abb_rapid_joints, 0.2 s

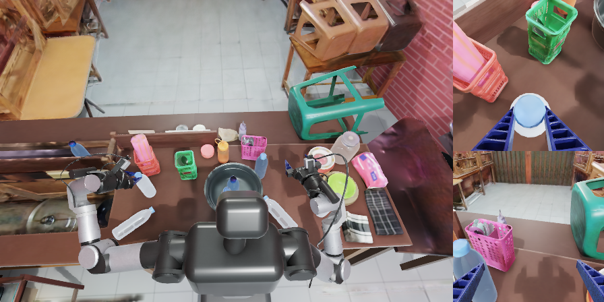R joints 3 -38 -31 -136 -60 56 -94, 444 -322 275, 94 25 -24, 26 -96 0, 103. L joints 3 76 36 -87 107 84 139, 381 452 252, 53 -47 -71, -66 -75 0, 33. Camera -159 10 1339, 52 1 -85, -2 -100 -2
T_ROB_R: MoveAbsJ [3.1,-37.9,-30.8,-136.1,-60.0,56.2,-94.2], vmax, fine, tool0;
T_ROB_R: g_MoveTo 103.4;
T_ROB_L: MoveAbsJ [2.7,76.2,36.2,-86.6,107.4,84.2,138.7], vmax, fine, tool0;
T_ROB_L: g_MoveTo 33.4;

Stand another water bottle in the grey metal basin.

T_ROB_L: MoveAbsJ [-2.0,78.8,32.2,-92.4,110.4,84.4,136.1], vmax, fine, tool0;
T_ROB_L: g_MoveTo 14.7;
